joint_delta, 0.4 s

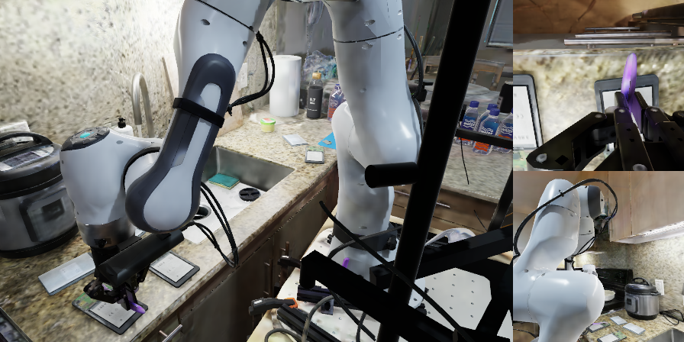R joints 39 13 6 -138 -6 151 58, 349 353 49, 1 -1 -100, 13 99 -1, 12. Camera -89 639 577, 42 -78 -47, -88 -48 0

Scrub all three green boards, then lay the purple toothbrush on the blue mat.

R487517512502479525327488
